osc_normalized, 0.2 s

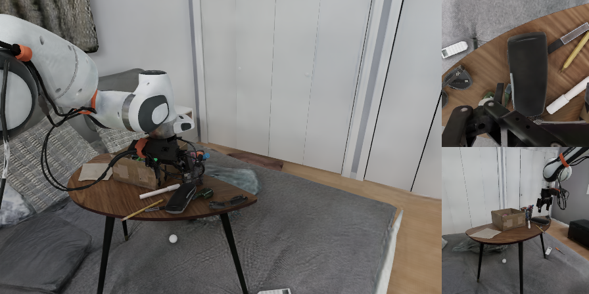R 598 22 106, 13 0 -99, -11 99 -1, 88. Camera -92 -462 584, 83 38 -40, 41 -91 -1

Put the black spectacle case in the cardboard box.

[0.030, -0.008, -0.034, 0.000, 0.000, 0.000, -1.00]
